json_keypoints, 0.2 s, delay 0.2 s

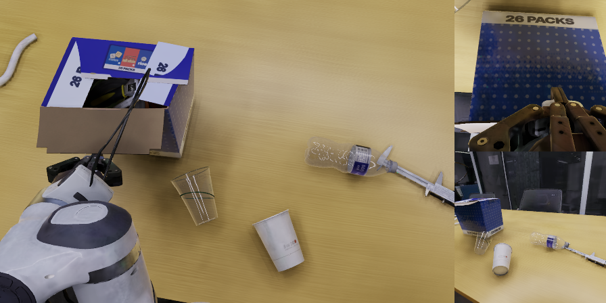R 433 504 211, 72 11 -69, -16 99 -1, 1. Camera 219 216 989, 33 7 -94, 21 -98 0
{"arm": {"points": [346.6, 490.8, 293.1, 434.5, 493.9, 210.7, 431.2, 514.1, 210.6]}}

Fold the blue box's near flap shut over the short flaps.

{"arm": {"points": [363.3, 490.3, 358.9, 447.9, 492.8, 273.3, 444.9, 513.0, 273.3]}}
